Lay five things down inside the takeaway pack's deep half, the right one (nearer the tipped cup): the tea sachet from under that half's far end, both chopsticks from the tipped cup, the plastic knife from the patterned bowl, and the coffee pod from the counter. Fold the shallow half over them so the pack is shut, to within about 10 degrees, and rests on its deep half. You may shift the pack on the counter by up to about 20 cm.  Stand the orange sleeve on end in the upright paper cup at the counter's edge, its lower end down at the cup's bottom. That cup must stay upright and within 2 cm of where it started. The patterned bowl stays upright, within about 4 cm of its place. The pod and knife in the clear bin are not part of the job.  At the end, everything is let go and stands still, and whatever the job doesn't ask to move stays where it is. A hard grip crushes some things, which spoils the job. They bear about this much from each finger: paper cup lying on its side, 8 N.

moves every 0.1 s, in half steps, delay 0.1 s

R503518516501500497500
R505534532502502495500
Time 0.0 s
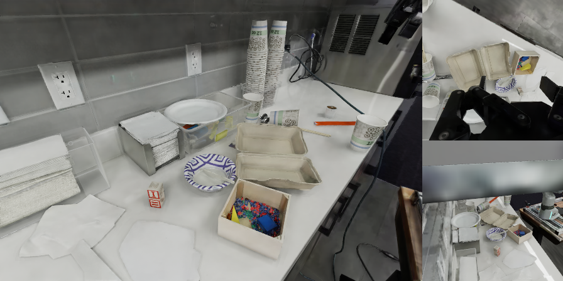C533 R594516370468594486469476408087e694469289

R509554550504502492493
R512568566504504492493
R514574571505502490490
R515576575505502490500
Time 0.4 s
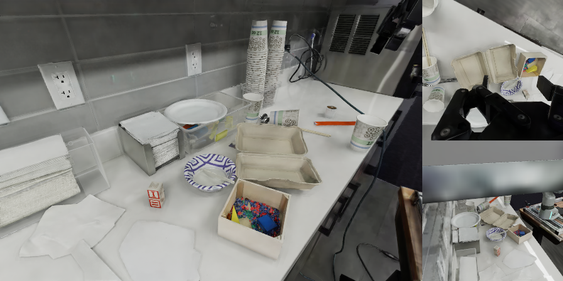C533 R594523376471595487467477409080e691467292

R515574575507502489492
R515574575507502489500
R515574575507500489493
R515574575507500489500
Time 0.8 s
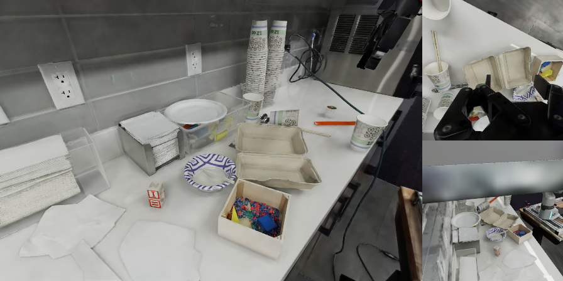C533 R596534385475596489463480409072e685463296

R515574575505500490493
R515572575505500490500
R517572574507500489492
R516572577506502487500
